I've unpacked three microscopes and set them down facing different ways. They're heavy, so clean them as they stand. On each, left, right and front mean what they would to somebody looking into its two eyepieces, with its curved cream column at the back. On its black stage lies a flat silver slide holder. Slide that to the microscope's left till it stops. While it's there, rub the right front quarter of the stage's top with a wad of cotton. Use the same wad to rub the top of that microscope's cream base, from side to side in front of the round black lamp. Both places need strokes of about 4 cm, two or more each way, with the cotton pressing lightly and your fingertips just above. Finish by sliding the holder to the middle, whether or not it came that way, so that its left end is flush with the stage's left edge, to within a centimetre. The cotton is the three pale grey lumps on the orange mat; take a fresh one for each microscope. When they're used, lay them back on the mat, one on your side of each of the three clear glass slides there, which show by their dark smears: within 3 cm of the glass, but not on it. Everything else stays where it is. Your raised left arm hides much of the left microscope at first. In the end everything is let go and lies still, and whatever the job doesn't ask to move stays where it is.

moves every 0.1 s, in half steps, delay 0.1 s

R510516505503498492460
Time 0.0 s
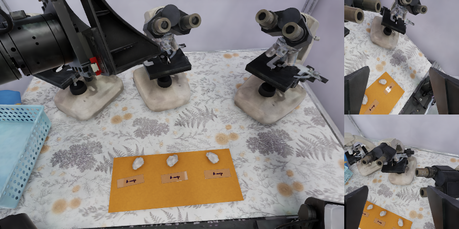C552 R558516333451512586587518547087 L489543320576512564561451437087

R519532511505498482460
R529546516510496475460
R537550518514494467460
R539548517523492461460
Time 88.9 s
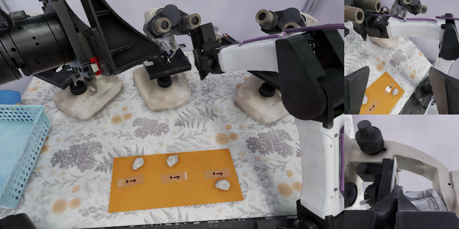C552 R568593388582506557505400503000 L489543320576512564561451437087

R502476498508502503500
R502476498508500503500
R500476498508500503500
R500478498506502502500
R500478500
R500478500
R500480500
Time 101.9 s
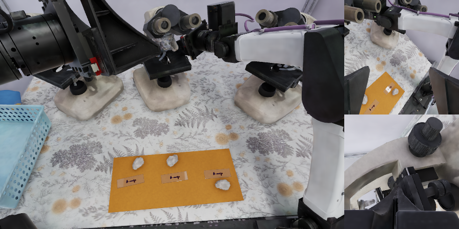C552 R501597400448538576541590483000 L489543320576512564561451437087

R531472492516522503500
R541470493514530505500
R544468495512538507500
R550462495511540511500
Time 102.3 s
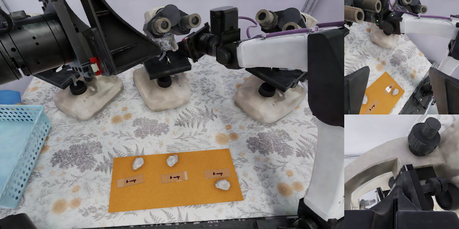C552 R503597398452535580538591483000 L489543320576512564561451437087

R557458494509544513500
R564454478509546517500
R572452467507548516500
R575450453507548516500
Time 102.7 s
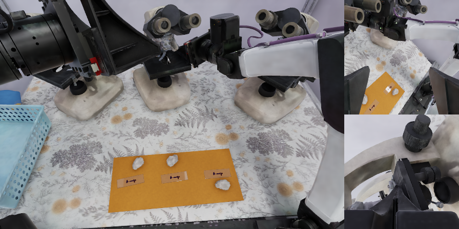C552 R504598391458536583532592477000 L489543320576512564561451437087

R583450451505550516500
R585450459505548512500
R581450461503546510500
R570452466500540504500
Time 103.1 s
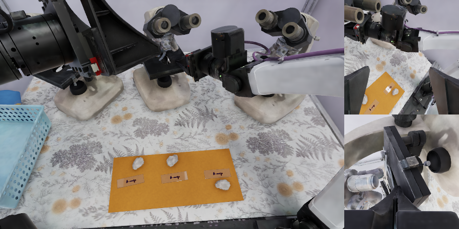C552 R505598376462540583528591469000 L489543320576512564561451437087

R562454468498536500500
R560460476496532496500
R557466482496530494500
R557476488495528492500
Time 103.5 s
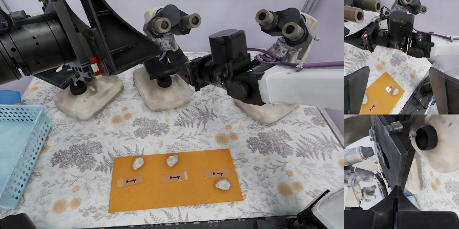C552 R504598365463550578531586460000 L489543320576512564561451437087

R555482491495526488500
R549488487491522483500
R543490483487518479500
R535488480485514477500
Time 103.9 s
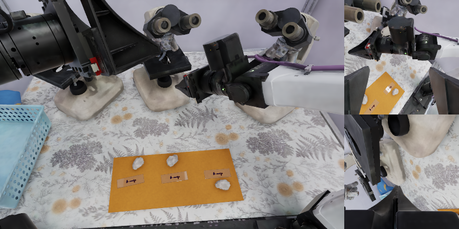C552 R505606354466566567542574448000 L489543320576512564561451437087

R529484482487512477500
R527490482485510477500
R525504480482508475500
R523516481480506473500
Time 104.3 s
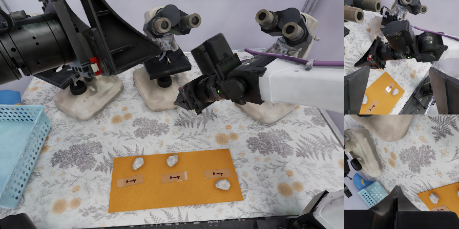C552 R504608344470579554553561441000 L489543320576512564561451437087

R519524481478504471500
R519528481478502469500
R517526481480500469500
R515526481480500469500
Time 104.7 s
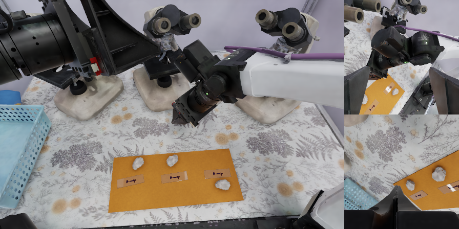C552 R502616331480593530568536435000 L489543320576512564561451437087

R515528481482498469500
R518512503493502478500
R519510509497502480500
R517506515499502482500
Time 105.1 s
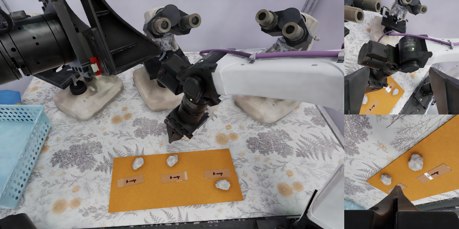C552 R501622320490599511576515437000 L489543320576512564561451437087

R513506519501502482500
R512504531507504484500
R514502531509502487500
R514498537511504489500
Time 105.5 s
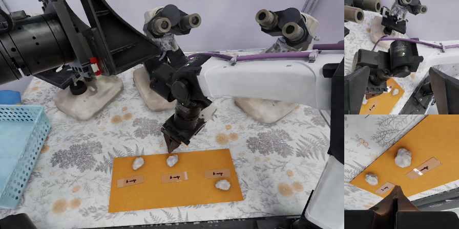C552 R500625315497600501579503439000 L489543320576512564561451437087

R511498541511504491500
R511498541513504491500
R511498541513504491500
R511498543515504491500
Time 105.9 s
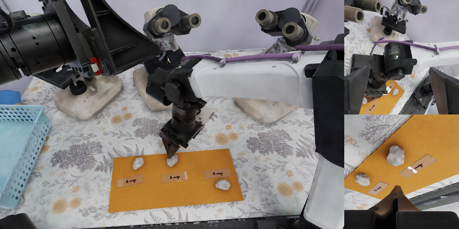C552 R500627313501600495580497441000 L489543320576512564561451437087

R511498545515504491500
R511498547516504493500
R513496551518504493500
R513492555522506495500
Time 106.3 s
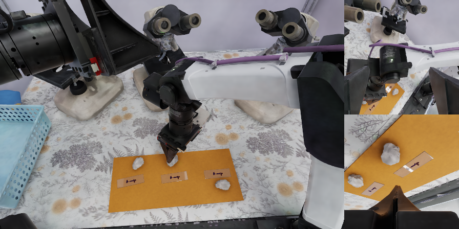C552 R500628311503600491581492442000 L489543320576512564561451437087

R512490559524506498500
R512488561524508498500
R512488561524508498500
R514490561524508498500
R512490557524506498500
